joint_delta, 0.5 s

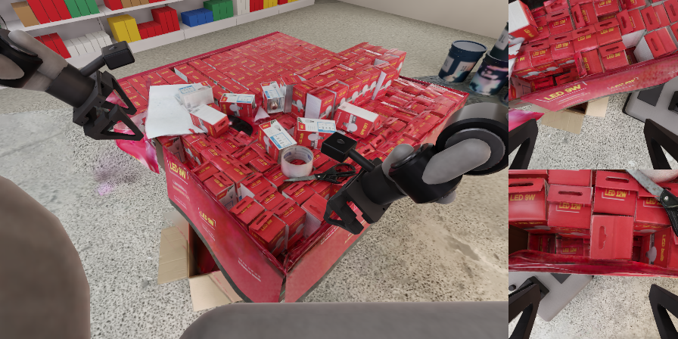R joints -107 55 -117 -123 95 24 9, 347 -103 109, 31 29 -90, 70 -71 1, 89. L joints -69 87 -62 -106 45 20 -59, 471 298 213, 25 -52 -82, -90 -43 -1, 89. Torso joints 709. Base. Camera 68 61 500, 69 1 -73, 0 -100 -1

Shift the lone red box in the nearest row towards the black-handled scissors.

R500500500500500500500499 B524506494
